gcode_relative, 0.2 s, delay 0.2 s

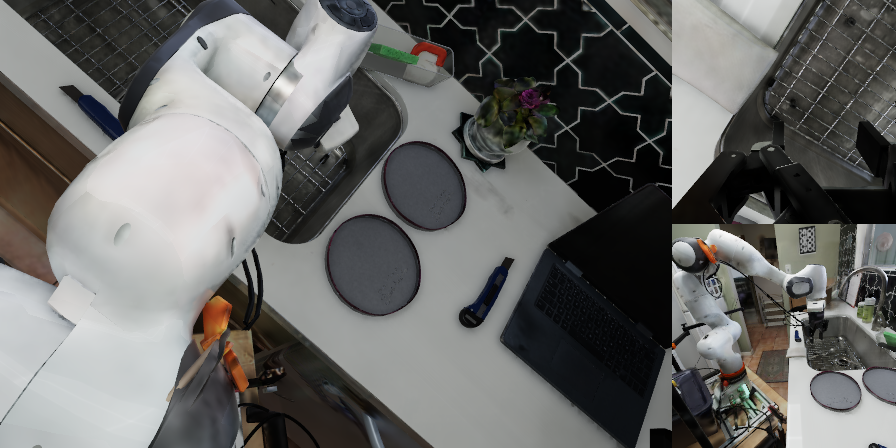R 254 374 78, 0 -3 -100, 21 98 -3, 56. Camera 1 0 856, 40 29 -87, 92 -12 38

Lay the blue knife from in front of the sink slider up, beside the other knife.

G91 G1 X-27.1 Y11.4 Z-1.3 A0.2 B0.1 C-3.6 S56.3
